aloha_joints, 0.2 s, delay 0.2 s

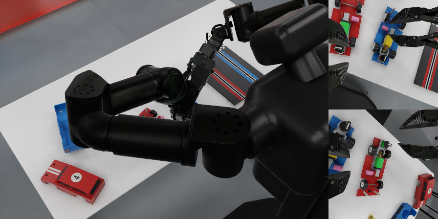R joints -75 -42 104 -80 -28 -16 44, 435 -30 87, -11 70 -70, 88 40 26, 26. L joints -93 44 -110 -130 104 48 38, 321 44 114, 25 -30 -92, -90 -43 -11, 32. Camera -280 566 1170, 51 -36 -78, -59 -81 -1
[-1.621, 0.761, -1.927, -2.267, 1.820, 0.830, 0.666, 0.33, -1.306, -0.730, 1.819, -1.395, -0.487, -0.271, 0.767, 0.27]

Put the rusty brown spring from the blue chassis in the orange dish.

[-1.470, 1.018, -1.953, -2.472, 1.506, 0.559, 0.643, 0.35, -1.417, -0.775, 1.889, -1.622, -0.237, -0.173, 0.730, 0.26]
